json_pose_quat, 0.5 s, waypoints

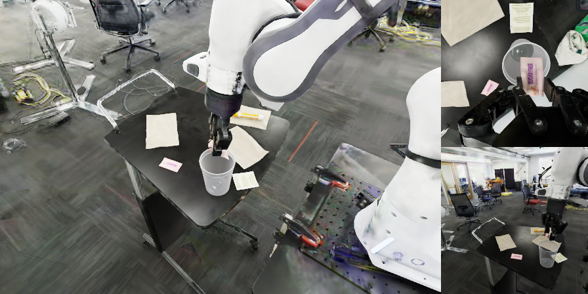R 414 122 171, 8 10 -99, -71 71 1, 33. Camera 147 475 624, 40 -56 -72, -81 -58 0
{"arm": {"position": [0.414, 0.122, 0.171], "rotation": [0.058, -0.383, 0.922, 0.029], "gripper": 0.033}}

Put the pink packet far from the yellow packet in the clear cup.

{"arm": {"position": [0.418, 0.120, 0.135], "rotation": [0.057, -0.386, 0.920, 0.028], "gripper": 0.000}}
